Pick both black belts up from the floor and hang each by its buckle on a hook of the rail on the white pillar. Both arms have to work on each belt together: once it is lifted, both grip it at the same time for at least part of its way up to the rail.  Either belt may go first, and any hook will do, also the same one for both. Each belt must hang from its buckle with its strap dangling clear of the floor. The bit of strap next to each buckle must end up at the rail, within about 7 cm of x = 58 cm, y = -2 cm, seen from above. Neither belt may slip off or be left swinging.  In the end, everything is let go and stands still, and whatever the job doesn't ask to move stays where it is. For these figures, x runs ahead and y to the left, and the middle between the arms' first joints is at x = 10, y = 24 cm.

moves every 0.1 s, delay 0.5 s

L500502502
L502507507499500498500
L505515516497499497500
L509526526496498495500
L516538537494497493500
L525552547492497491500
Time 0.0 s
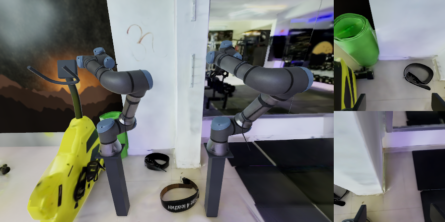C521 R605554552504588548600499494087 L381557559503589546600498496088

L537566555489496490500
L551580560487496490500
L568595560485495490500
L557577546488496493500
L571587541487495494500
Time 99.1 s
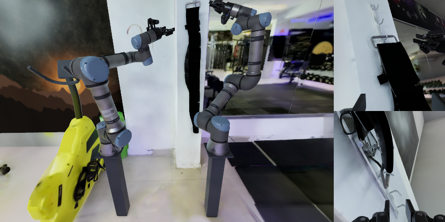C521 R583409566420461546466466412026 L509450541572466561569525432088

hold
hold
hold
hold
hold
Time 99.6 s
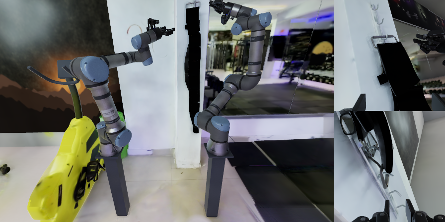C521 R583409566420461546466466412026 L509450541572466561569525432088

hold
hold
hold
hold
hold
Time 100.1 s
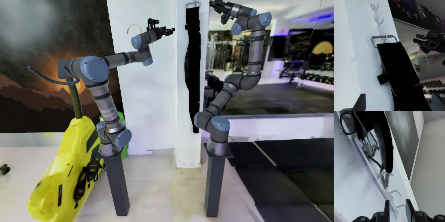C521 R583409566420461546466466412026 L509450541572466561569525432088

done
